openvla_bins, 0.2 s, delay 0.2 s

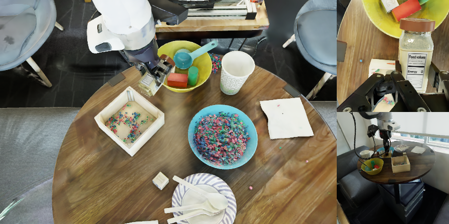R -41 -87 697, 14 40 91, 80 49 -34, 41. Camera 728, 0 -45 -89

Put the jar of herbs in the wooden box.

120 138 124 121 111 105 4
